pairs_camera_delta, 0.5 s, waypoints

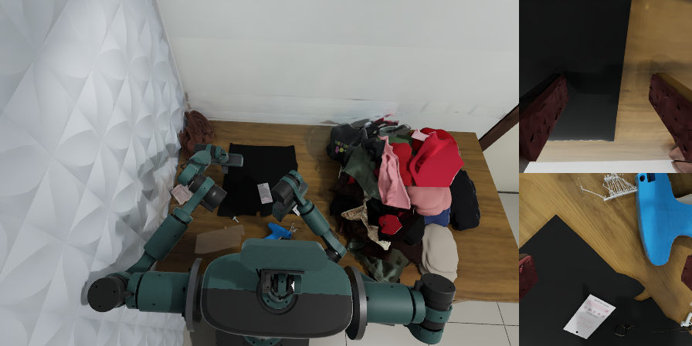R 111 151 1203, -1 49 87, -68 64 -36, 85. L -147 -47 1406, 2 10 99, -100 -9 3, 47. Camera 1233, 2 -49 -87

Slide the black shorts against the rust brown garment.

R: position x=+12 y=-12 z=-4 grip=+1 | L: position x=+0 y=+1 z=+5 rotation rx=+0.3 ry=-0.1 rz=-0.3 grip=-47
